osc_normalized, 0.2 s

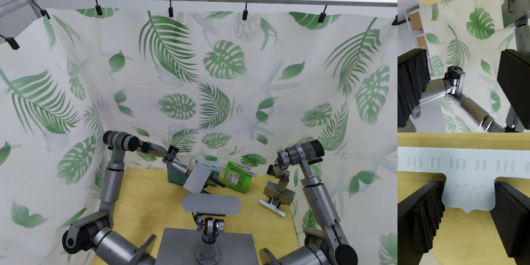R 324 -393 33, -6 -11 -99, 47 88 -12, 41. L 269 -55 260, -38 -90 -21, 89 -41 17, 58. Camera -109 22 1135, 65 4 -76, 7 -100 1

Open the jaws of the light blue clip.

[0.000, 0.011, 0.065, -0.001, -0.002, 0.006, 0.10, 0.000, 0.000, 0.000, 0.000, 0.000, 0.000, -0.60]
